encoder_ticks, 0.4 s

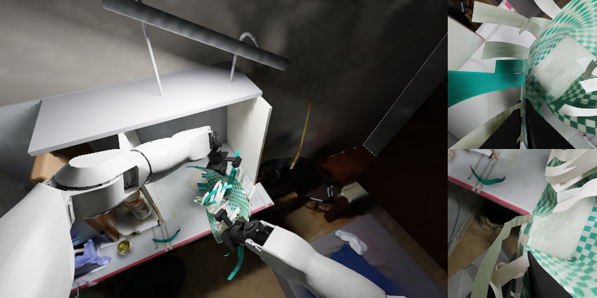R joints -13 -27 56 94 -33 -46 -1, 434 57 140, 29 49 -83, 76 -64 -12, 13. L joints 68 21 -99 -51 14 3 62, 675 58 214, -12 -27 -95, -93 36 1, 6. Torso joints -60. Base. Camera 155 61 958, 67 -1 -74, -2 -100 0
1901,1738,2686,3122,1672,1525,2041,13,2818,2290,924,1463,2204,2082,2753,6,-60,0,0,2048

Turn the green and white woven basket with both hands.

1926,1840,2669,3081,1610,1518,1879,0,2793,2279,977,1509,2114,1969,2814,0,-60,0,0,2048
